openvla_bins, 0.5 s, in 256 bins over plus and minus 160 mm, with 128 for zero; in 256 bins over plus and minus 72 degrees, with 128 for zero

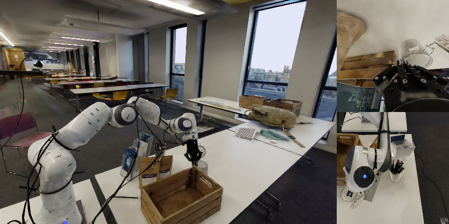R 170 347 1051, 10 97 -22, 94 -2 33, 9. Camera 720, 2 -96 -27

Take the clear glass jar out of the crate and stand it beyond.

128 135 130 128 128 129 0
